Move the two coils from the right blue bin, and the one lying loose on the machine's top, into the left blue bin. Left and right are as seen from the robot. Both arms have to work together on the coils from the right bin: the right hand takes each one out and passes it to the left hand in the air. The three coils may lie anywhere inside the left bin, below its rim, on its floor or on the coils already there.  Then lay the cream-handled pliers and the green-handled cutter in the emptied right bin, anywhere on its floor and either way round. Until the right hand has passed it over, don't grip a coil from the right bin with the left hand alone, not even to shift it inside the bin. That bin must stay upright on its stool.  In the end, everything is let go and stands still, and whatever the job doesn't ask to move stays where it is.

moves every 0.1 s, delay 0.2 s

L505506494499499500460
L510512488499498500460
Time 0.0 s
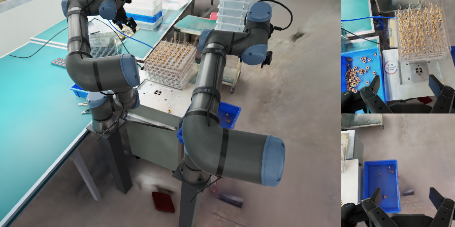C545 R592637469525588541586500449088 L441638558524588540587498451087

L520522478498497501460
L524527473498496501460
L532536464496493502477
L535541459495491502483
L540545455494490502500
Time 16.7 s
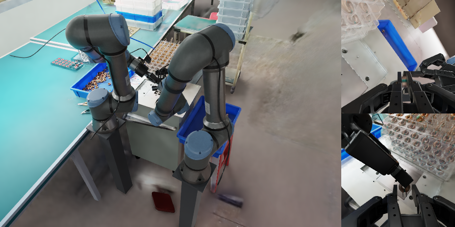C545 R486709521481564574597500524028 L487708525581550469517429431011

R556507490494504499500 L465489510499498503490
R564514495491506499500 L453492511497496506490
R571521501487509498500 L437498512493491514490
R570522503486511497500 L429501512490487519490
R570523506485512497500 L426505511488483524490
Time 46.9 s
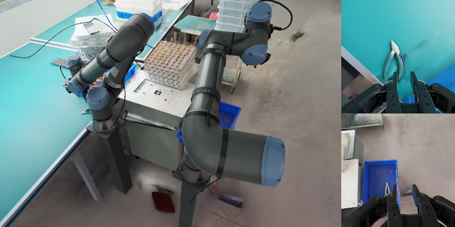C545 R592637469525588541586500449031 L369739513500600500454500589025

L501503500
hold
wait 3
L501507500
L501515499
L501518499
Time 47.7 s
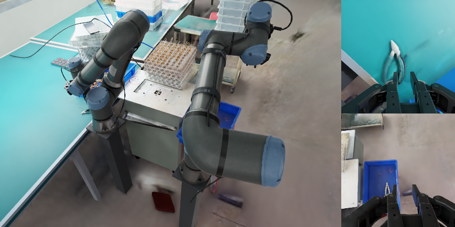C545 R592637469525588541586500449031 L369741513500600500454500589025

L501515499
L500510500
L501508500
L500504500
hold
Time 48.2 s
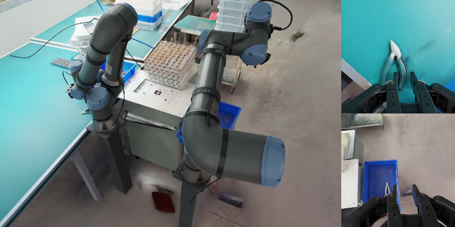C545 R592637469525588541586500449031 L370747513500600500454500589025

hold
hold
L500500500500500500474
L500500500500501500474
L500500500500501500475
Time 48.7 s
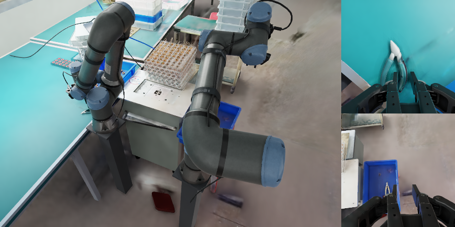C545 R592637469525588541586500449031 L370747513500600500454500589025

L500500500500500500485
L500500500500500500485
L500500500500500500485
L500489500
L500479500
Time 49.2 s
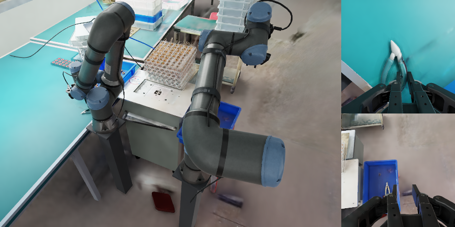C545 R592637469525588541586500449031 L370747513500600500454500589014

L501461504
L505453508
L516444523500506500490
L527444535500511500490
L541450546500517500490
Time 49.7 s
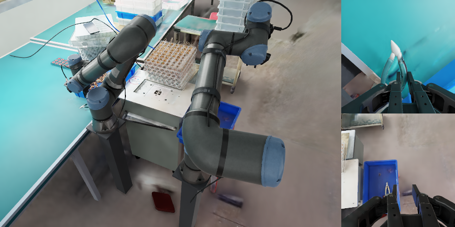C545 R592637469525588541586500449031 L372731515500600500455500589014

L548457549500518501490
L562470539500520500490
L571478528500520500490
L580488512500522500490
L582492506500523500490
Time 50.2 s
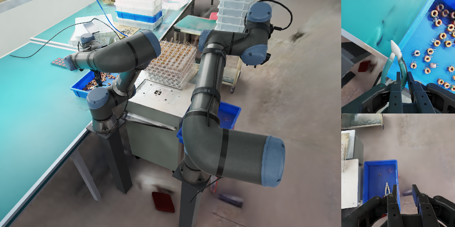C545 R592637469525588541586500449031 L396714534500600500482500598014

L583499496500525500490
L583501492500525500490
L582503488500526500490
L582504486500526500490
L581504484500527500490
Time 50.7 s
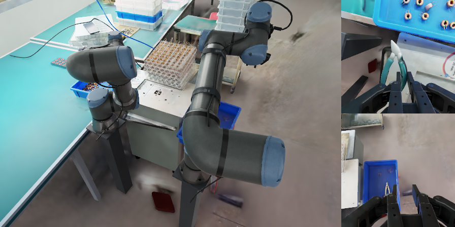C545 R592637469525588541586500449031 L433713533500600500520500598014

L581504482500528500490
L581505481500528500490
L581506479500528500490
L580506477500528500490
L579505476500528500490
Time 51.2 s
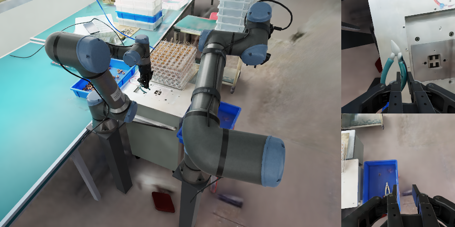C545 R592637469525588541586500449031 L470715525500600499560501580014

L579506475501528500490
L579506474501527500490
L579508472500527500490
L579508472500527500490
L578510471500527500490
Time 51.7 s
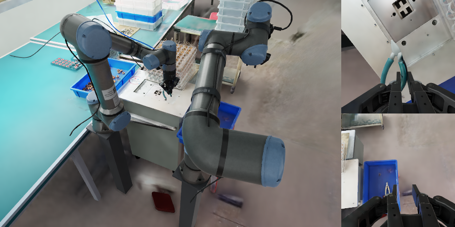C545 R592637469525588541586500449031 L505718514500600500588500548014

L577511471500526500490
L575516469500524500490
L574521468500524500490
L562539470500522500490
L551554475500522500490
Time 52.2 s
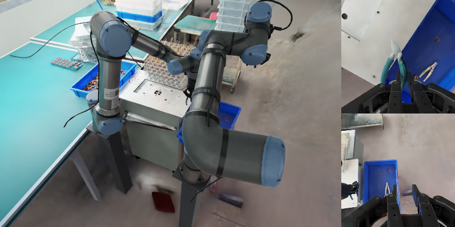C545 R592637469525588541586500449031 L540724501500600500600500510014

L530572483500520500490
L520577488500519500490
L509575494500516500490
L506570495500514500490
L503557498500508500490
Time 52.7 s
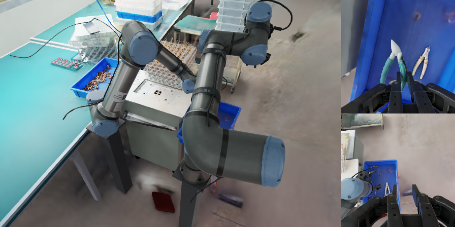C545 R592637469525588541586500449031 L555754494500600500598500479014

L501549497500504500490
L501533498
L501523499
L501513499
L500510499
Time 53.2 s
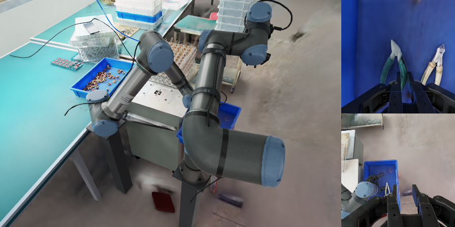C545 R592637469525588541586500449031 L555774493500600500596500472014

L501505499
L501502499
hold
hold
hold
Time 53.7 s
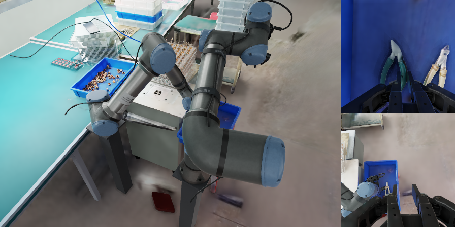C545 R592637469525588541586500449031 L555776493500600500596500472014

L500501499500500500514
L500501500500500500512
L500491500500500500512
L500482500500500500505
L500465500
L500456499
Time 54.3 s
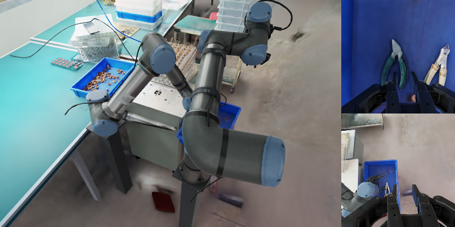C545 R592637469525588541586500449031 L556774493500600500596500472026

L499442497
L497436495
L495434493
L494438492
L495448491
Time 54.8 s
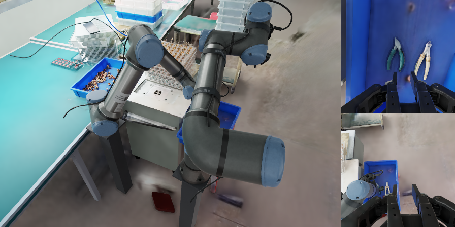C545 R592637469525588541586500449031 L555750492500600500596500472026

L496455492
L497468494
L498476496
L499485498
L499488498
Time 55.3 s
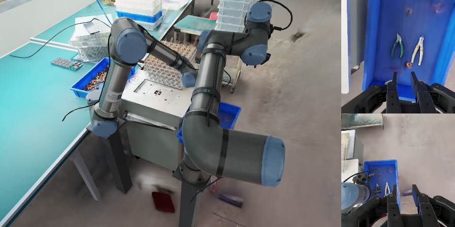C545 R592637469525588541586500449031 L553732488500600500596500472026

L499493499
L500496499
L500498500
hold
hold
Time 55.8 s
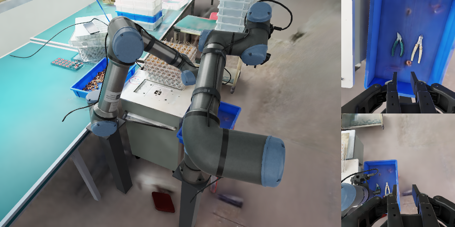C545 R592637469525588541586500449031 L552730488500600500596500472026

hold
hold
hold
hold
hold
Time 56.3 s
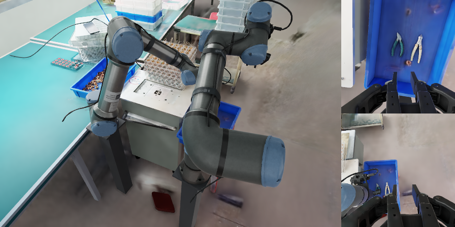C545 R592637469525588541586500449031 L552729488500600500596500472026

hold
hold
hold
hold
hold
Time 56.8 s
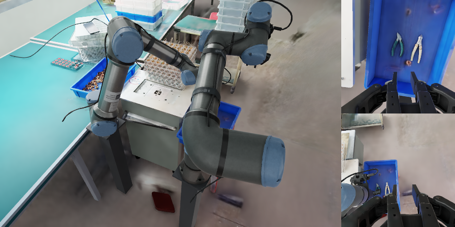C545 R592637469525588541586500449031 L552729488500600500596500472026

hold
hold
hold
hold
hold
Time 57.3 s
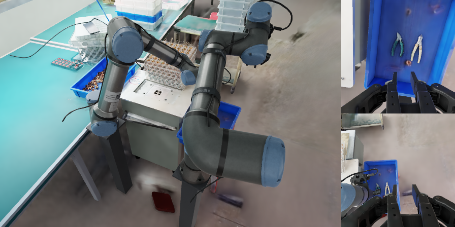C545 R592637469525588541586500449031 L552729488500600500596500472026

done
